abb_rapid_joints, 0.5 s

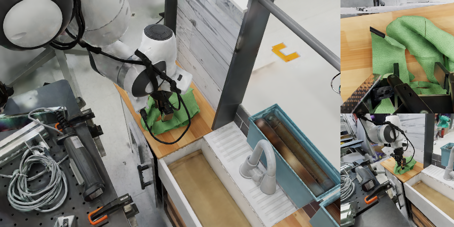R joints 9 55 5 -108 -15 163 28, 557 158 132, 0 0 -100, 3 100 0, 54. Camera 347 -367 985, 23 50 -84, 91 -42 0
MoveAbsJ [9.2,54.9,4.7,-108.0,-14.9,163.1,27.8], vmax, fine, tool0;
g_MoveTo 53.9;

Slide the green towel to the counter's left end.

MoveAbsJ [15.3,55.7,4.0,-107.5,-14.9,163.6,32.7], vmax, fine, tool0;
g_MoveTo 54.1;
